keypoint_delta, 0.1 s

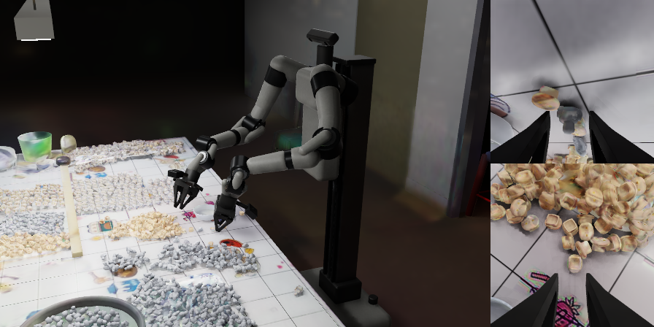R -238 780 1700, -36 77 -53, -82 0 57, 24. L -90 807 1591, -31 94 14, -1 14 -99, 33. Camera 825, 0 34 94, 100 0 0

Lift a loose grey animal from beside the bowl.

R491504490511509507504509513 L499502501500500495500499504
